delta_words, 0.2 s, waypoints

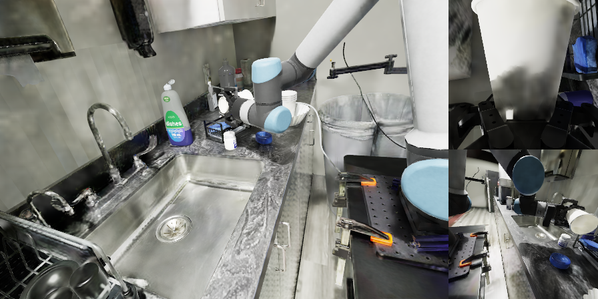R -42 239 819, -55 0 83, -12 99 -8, 57. Camera 421, -7 46 88, 99 15 0

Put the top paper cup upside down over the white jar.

R left 1 up 14 away 3 tipnear 18 tipleft 26 close 1
